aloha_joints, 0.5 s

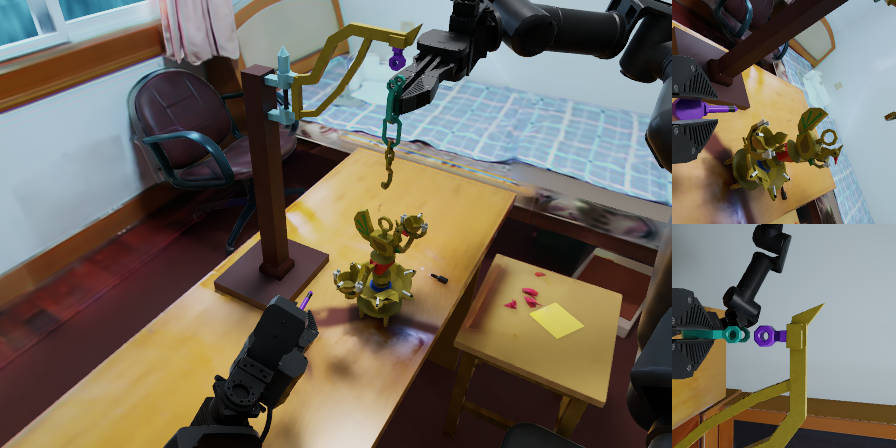R joints -104 -67 89 -109 -91 14 48, 442 -26 465, 0 98 -18, 100 0 1, 8. L joints -58 77 -75 -95 44 -23 -42, 475 202 194, 35 -86 -37, -89 -19 -41, 19. Camera 149 592 760, 43 -66 -61, -84 -55 0
[-1.016, 1.347, -1.308, -1.657, 0.773, -0.397, -0.728, 0.18, -1.819, -1.165, 1.560, -1.909, -1.591, 0.239, 0.830, 0.07]

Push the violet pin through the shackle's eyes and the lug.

[-1.116, 1.500, -1.218, -1.923, 0.587, -0.438, -0.529, 0.00, -1.819, -1.165, 1.560, -1.909, -1.591, 0.239, 0.830, 0.00]
